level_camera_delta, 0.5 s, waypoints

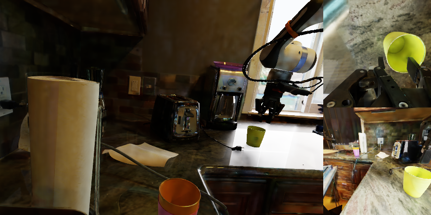R 490 190 780, -12 99 -2, -98 -12 -17, 41. Camera 314, 2 21 98, 100 -8 0

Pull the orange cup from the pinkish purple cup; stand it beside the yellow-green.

R323489441499461499499
